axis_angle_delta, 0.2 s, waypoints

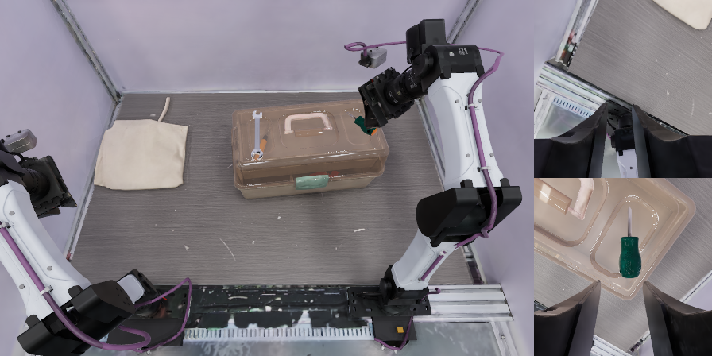R 385 -264 285, 43 32 -84, 61 -79 1, 51. L 164 433 278, 39 22 -89, 50 -87 0, 30. Camera -112 -5 864, 49 1 -87, -1 -100 -1

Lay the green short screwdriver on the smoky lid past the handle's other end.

right position: -3.9 -0.3 0.8; rotation: 0.20 0.98 0.01 1.1; gripper: 5.1
left position: 0.0 0.0 0.0; gripper: 2.9
